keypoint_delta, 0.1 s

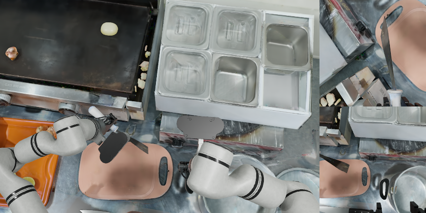R 93 910 243, 1 97 25, 100 0 -5, 54. L -159 1083 428, 16 90 41, -66 41 -63, 26. Camera 1329, 0 91 42, 100 0 0

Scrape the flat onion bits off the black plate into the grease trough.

R500500500496500500505500500 L498515494521490513485510483
